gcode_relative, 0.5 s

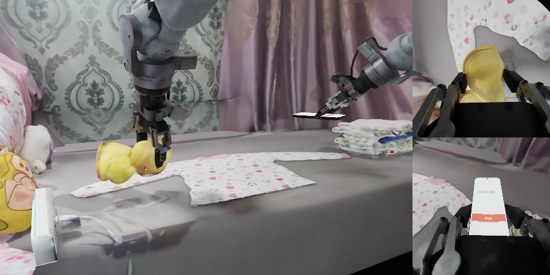R 502 -11 128, 73 24 -64, 33 -95 1, 70. L 422 585 78, 39 -5 -92, -90 -25 -37, 68. Camera -248 770 263, 88 -43 -20, -44 -90 -1

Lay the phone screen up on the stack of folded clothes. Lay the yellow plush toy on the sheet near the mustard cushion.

T1 G91 G1 X-23.6 Y-118.7 Z6.6 A-0.3 B0.2 C-27.5 S29.2
T2 G91 G1 X-22.9 Y22.1 Z-37.2 A-0.1 B0.1 C-0.1 S27.4
